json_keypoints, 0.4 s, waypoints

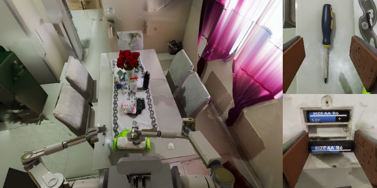R 392 23 63, 0 -1 -100, -5 -100 1, 50. L 489 336 129, 41 4 -91, 10 -100 0, 52. Camera -73 -2 1302, 64 -2 -77, -4 -100 0
{"right": {"points": [392.0, 23.8, 182.6, 393.8, 57.6, 62.3, 390.2, -12.0, 62.8]}, "left": {"points": [439.2, 331.7, 238.6, 492.0, 300.3, 129.4, 485.1, 372.4, 129.3]}}

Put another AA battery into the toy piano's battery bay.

{"right": {"points": [392.1, 23.8, 182.4, 394.6, 65.3, 62.2, 389.6, -19.2, 62.7]}, "left": {"points": [438.1, 332.0, 235.9, 490.7, 301.4, 126.4, 483.8, 373.2, 126.7]}}
